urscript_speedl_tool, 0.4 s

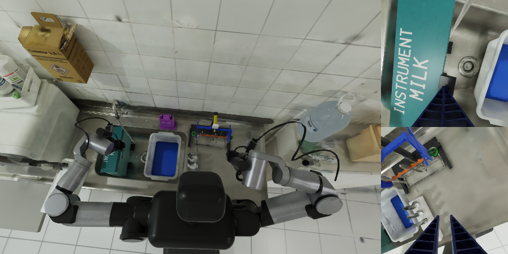R 214 904 188, 0 93 36, 82 20 -53, 19. L -408 1074 295, -2 97 25, 99 -1 14, 0. Camera 1326, 1 93 37, 100 -1 0

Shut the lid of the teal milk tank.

speedl(in_tool([0.000, 0.000, 0.000, 0.00, 0.00, 0.00]), a=5) # right
rq_move(210) # right
speedl(in_tool([-0.006, 0.006, 0.017, 0.00, 0.00, 0.00]), a=5) # left
rq_move(255) # left
